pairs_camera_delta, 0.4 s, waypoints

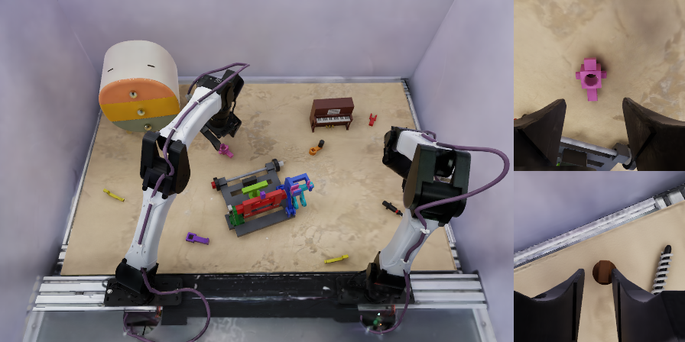R 498 64 999, 81 50 30, -36 83 -42, 30. L -107 -101 1084, -20 30 93, 67 -65 35, 62. Camera 966, 0 -49 -87

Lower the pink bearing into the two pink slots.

R: position x=+0 y=+7 z=+1 rotation rx=-1.5 ry=-0.4 rz=+0.2 grip=-1 | L: position x=+0 y=+0 z=+0 rotation rx=+0.0 ry=-0.1 rz=+0.0 grip=+1
